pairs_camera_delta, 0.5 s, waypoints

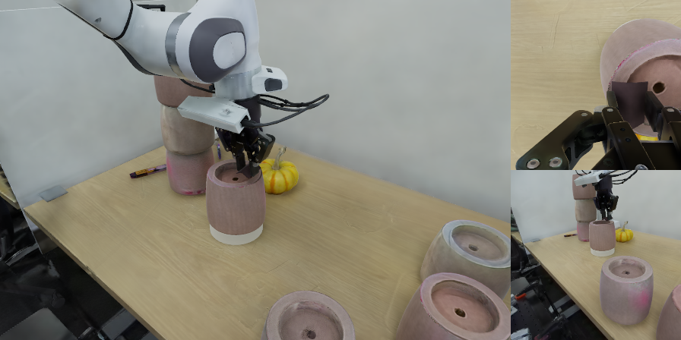R -17 -6 703, 7 82 57, -79 -30 53, 31. Camera 556, 0 -85 -52

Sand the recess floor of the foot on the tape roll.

position x=+24 y=+55 z=-66 rotation rx=-1.9 ry=-2.2 rz=+2.2 grip=-31
